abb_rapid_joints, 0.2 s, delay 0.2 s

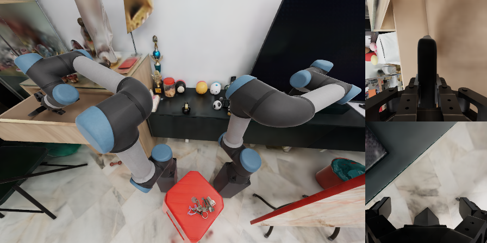R joints -238 -101 104 -94 -89 -17, 333 -531 755, 2 -1 -100, -66 -75 -1, 85. L joints -117 -88 81 34 -283 -96, 95 850 865, 19 87 -45, -12 -44 -89, 15. Camera -328 115 1277, 68 4 -73, 8 -100 1
T_ROB_R: MoveAbsJ [-238.3,-101.3,104.1,-94.0,-89.5,-17.0], vmax, fine, tool0;
T_ROB_R: g_MoveTo 85.0;
T_ROB_L: MoveAbsJ [-117.3,-87.6,81.5,33.7,-283.2,-95.6], vmax, fine, tool0;
T_ROB_L: g_MoveTo 15.0;

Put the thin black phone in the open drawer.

T_ROB_L: MoveAbsJ [-117.0,-86.4,81.4,33.8,-283.5,-97.7], vmax, fine, tool0;
T_ROB_L: g_MoveTo 0.0;
